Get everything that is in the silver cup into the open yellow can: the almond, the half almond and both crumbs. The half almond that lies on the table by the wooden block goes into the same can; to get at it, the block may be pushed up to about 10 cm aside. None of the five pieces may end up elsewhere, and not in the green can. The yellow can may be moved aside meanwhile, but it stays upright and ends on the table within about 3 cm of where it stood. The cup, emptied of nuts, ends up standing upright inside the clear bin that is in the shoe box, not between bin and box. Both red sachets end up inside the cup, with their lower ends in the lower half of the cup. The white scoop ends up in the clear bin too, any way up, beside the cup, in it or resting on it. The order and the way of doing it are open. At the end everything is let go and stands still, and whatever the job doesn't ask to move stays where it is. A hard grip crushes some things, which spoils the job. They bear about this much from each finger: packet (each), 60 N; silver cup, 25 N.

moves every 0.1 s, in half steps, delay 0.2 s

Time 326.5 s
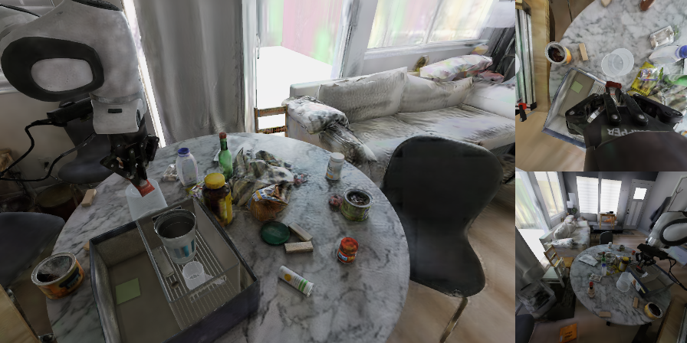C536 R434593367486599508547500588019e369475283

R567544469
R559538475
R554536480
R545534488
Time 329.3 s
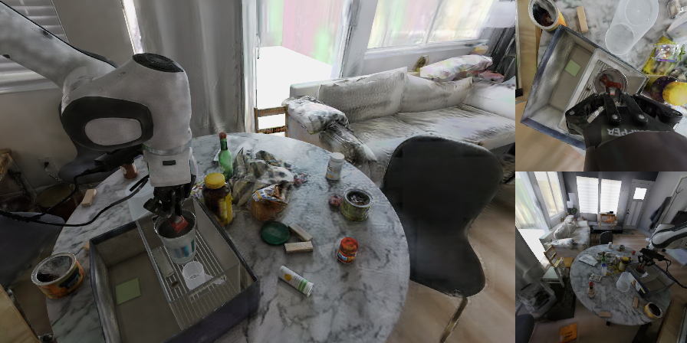C536 R452609356484598507545501589019e380478294

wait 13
R498520499
R498540499
R499560502
R503574505
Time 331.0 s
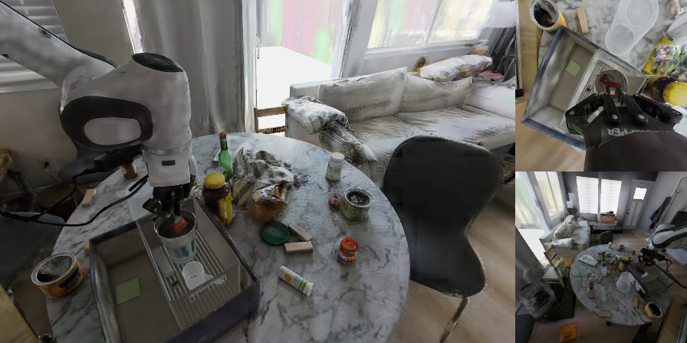C536 R451609356483598507546501589019e381479294

R509578507
R510576507
R512558508
R515540506
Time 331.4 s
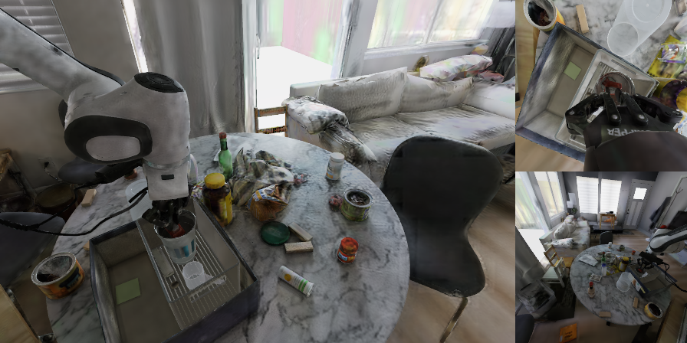C536 R450617356483598508546501589019e383480297

R515524506501498496518
R515514506501498496518
R515482506502498494518
R515452506502498494511
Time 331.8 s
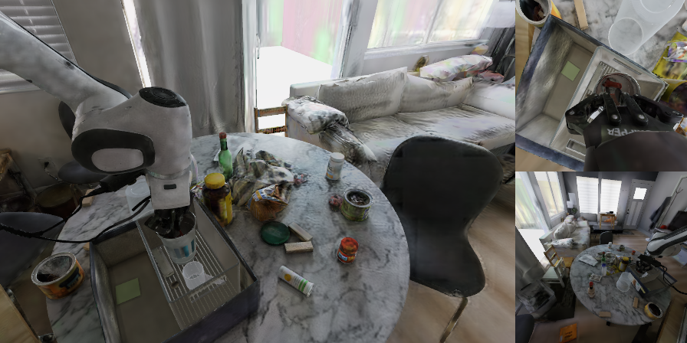C536 R449621356482598507546502589025e384481299

R513404504
R510366501
R507338496498500499540
R505328491498502499540
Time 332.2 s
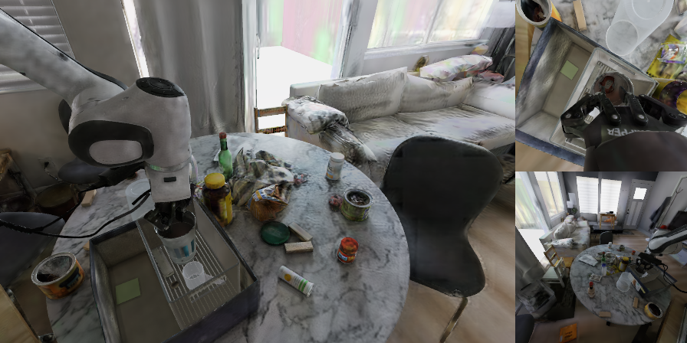C536 R451612357484598509544499590037e381479295

R506376487496502499540
R504430485496504499540
R506478485494502498531
R508502488492502500523
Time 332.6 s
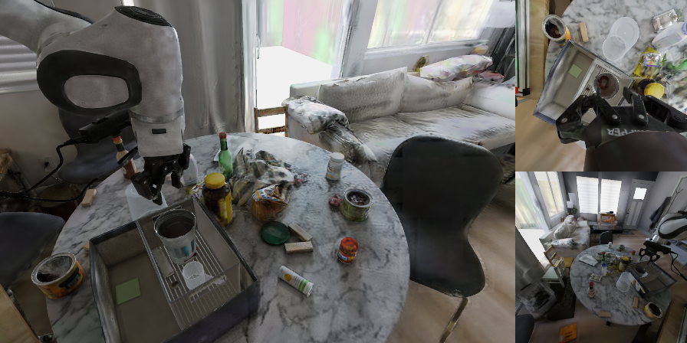C536 R451591358484598511544497590065e374476286

R508508488492502500514
R508508488492502500505
R509506492494502500500
R507504496
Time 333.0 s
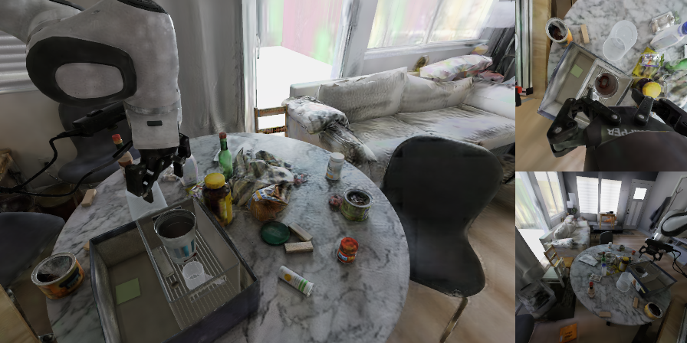C536 R451590357484598510545498590088e373476285

R506500502
R505498504
R503496505
R501498504
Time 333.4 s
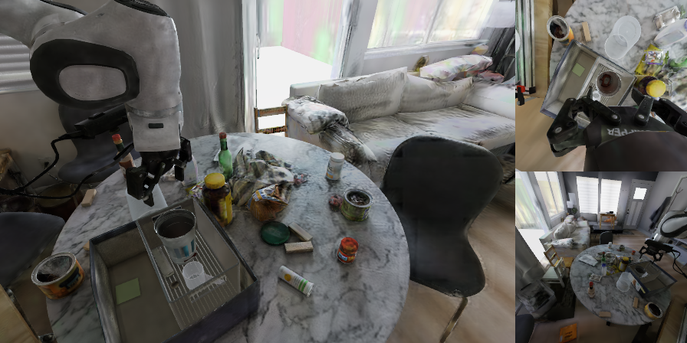C536 R451591356484598508545500589088e374476286

hold
hold
hold
hold
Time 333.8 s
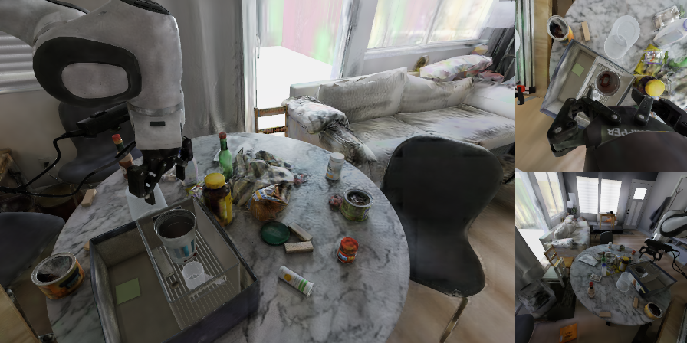C536 R452591356484598508545500589088e374476286

hold
hold
hold
hold
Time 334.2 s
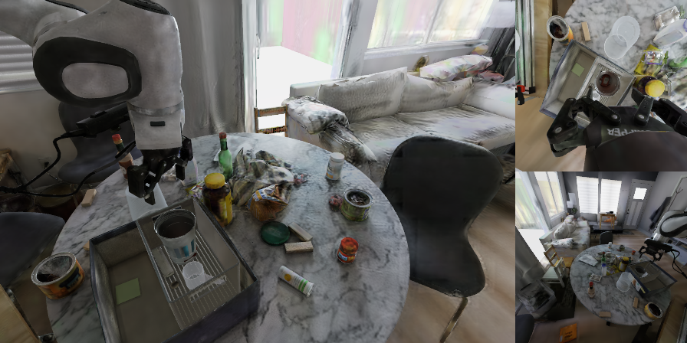C536 R452591356484598508545500589088e374476286

hold
hold
hold
hold
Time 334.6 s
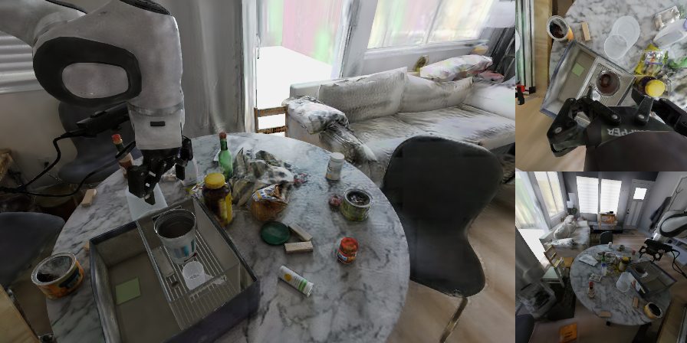C536 R452591356484598508545500589088e374476286

hold
hold
hold
hold
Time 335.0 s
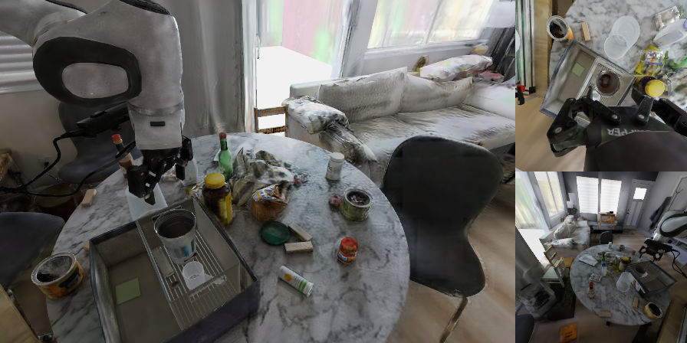C536 R452591356484598508545500589088e374476286

done
